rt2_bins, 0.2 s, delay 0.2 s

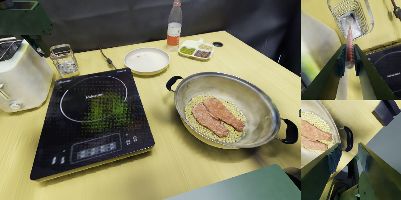R 230 -395 145, -4 6 -100, -78 -63 -1, 33. L 687 230 139, 19 -5 -98, -27 -96 0, 14. Base. Head -14 47. Camera 144 -17 389, 66 -16 -74, -25 -97 -1

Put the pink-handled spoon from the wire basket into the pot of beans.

0 128 128 128 128 128 128 158 113 132 158 126 122 125 255 128 128 128 128 128
